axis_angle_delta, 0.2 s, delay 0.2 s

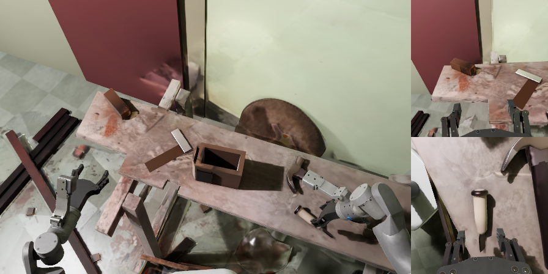R 335 -363 91, 16 18 -97, 74 -67 0, 49. L 469 322 184, 93 -27 -24, -28 -96 -1, 72. Camera 48 10 1171, 47 -3 -88, -4 -100 1

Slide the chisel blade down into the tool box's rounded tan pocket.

right position: 0.3 0.1 -1.2; rotation: 0.13 -0.95 0.27 0.7; gripper: 4.8
